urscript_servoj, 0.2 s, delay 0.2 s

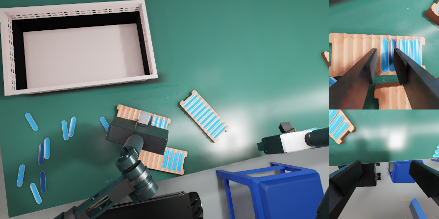R joints -71 72 100 -112 16 134 -4, 421 -426 116, -2 -2 -100, -1 -100 2, 80. L joints -121 -111 151 -63 -4 74 -43, 544 -61 34, 36 -23 -90, -40 -91 8, 25. Camera 444 3 797, 17 -17 -97, -15 -98 15
servoj([-1.2380, 1.2612, 1.7378, -1.9469, 0.2829, 2.3318, -0.0666]) # right
rq_move(0) # right
servoj([-2.1107, -1.9388, 2.6426, -1.0996, -0.0753, 1.2888, -0.7433]) # left
rq_move(175) # left

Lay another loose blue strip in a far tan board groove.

servoj([-2.1102, -1.8749, 2.6212, -1.2292, -0.0756, 1.3839, -0.7765]) # left
rq_move(180) # left
